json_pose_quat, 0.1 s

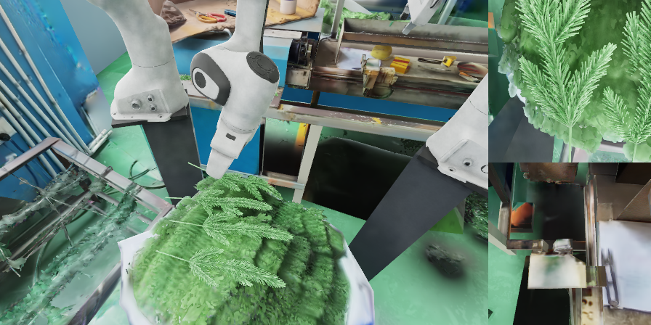R 394 -261 79, 9 22 -97, 100 -1 9, 78. L -140 169 -113, -2 33 -94, -100 3 3, 36. Camera -565 -7 380, 64 18 -75, 27 -96 0
{"right": {"position": [0.394, -0.261, 0.079], "rotation": [0.044, -0.703, -0.701, -0.111], "gripper": 0.078}, "left": {"position": [-0.140, 0.169, -0.113], "rotation": [0.108, -0.686, 0.708, 0.126], "gripper": 0.036}}

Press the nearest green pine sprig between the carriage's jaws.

{"right": {"position": [0.394, -0.263, 0.081], "rotation": [0.039, -0.706, -0.699, -0.110]}, "left": {"rotation": [0.108, -0.685, 0.709, 0.127], "gripper": 0.037}}
